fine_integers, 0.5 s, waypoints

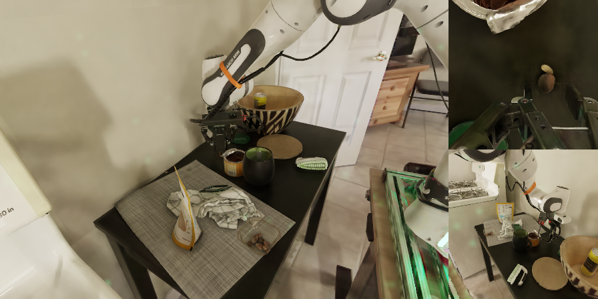R 663 -157 29, -1 0 -100, 87 50 0, 43. Camera 282 573 542, 38 -76 -54, -91 -42 -4
66271,-15742,2920,-15700,-27116,9,4260

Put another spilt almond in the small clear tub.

66290,-15542,-243,-15684,-27133,43,4255
